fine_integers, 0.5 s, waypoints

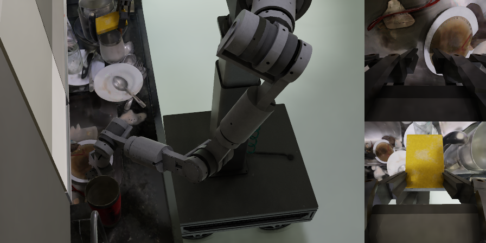R 436 -194 370, 26 2 -97, 4 -100 -1, 64. L 561 234 40, 16 -30 -94, 44 -83 34, 29. Base. Camera 373 1048 1429, -7 -59 -81, -99 12 0
43584,-19419,37031,-30988,-595,-4034,6435,56095,23382,4031,27216,6740,1191,2887,0,0,0

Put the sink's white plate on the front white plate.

43601,-19406,37048,-30986,-598,-4040,6037,56304,22717,2261,27218,6745,1183,3026,1,0,0
